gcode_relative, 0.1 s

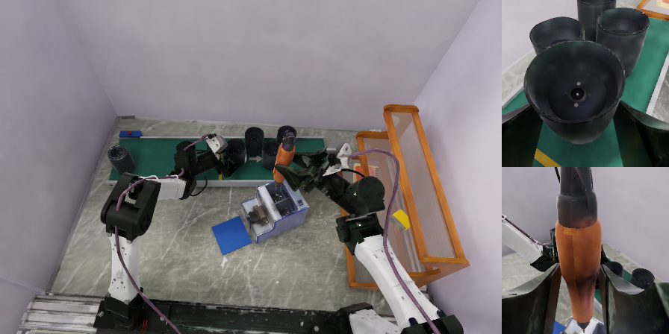R 324 -92 372, 52 82 24, 85 -53 -1, 37. L 515 55 111, 58 -81 -6, -81 -58 -3, 69. Camera -101 -22 985, 54 2 -84, 6 -100 2

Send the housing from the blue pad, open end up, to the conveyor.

T1 G91 G1 X0.0 Y0.0 Z0.0 A0.0 B0.0 C0.0 S20.4
T2 G91 G1 X0.1 Y0.0 Z0.5 A0.0 B-0.2 C0.1 S89.0
